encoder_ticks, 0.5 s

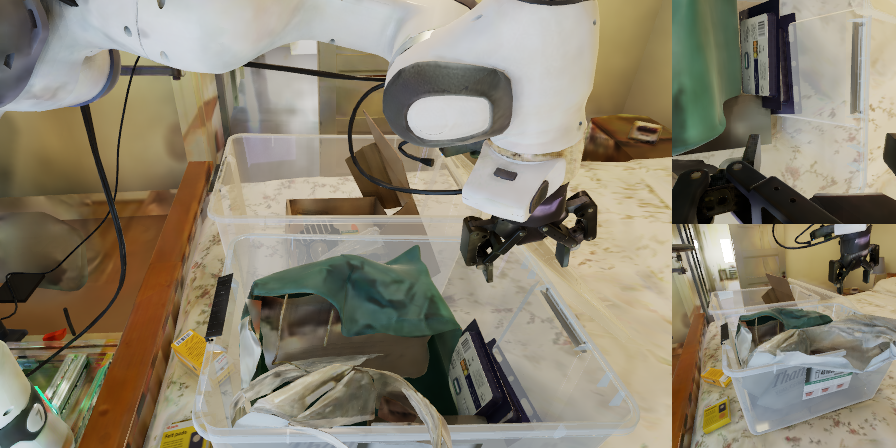R joints 36 27 -44 -87 31 116 75, 725 42 288, 23 16 -96, 97 1 24, 88. Camera 470 -399 661, 3 83 -56, 100 -4 0
2457,2350,1547,1061,2400,3373,2899,88

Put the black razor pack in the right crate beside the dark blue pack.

2470,2325,1547,1025,2379,3394,2908,88
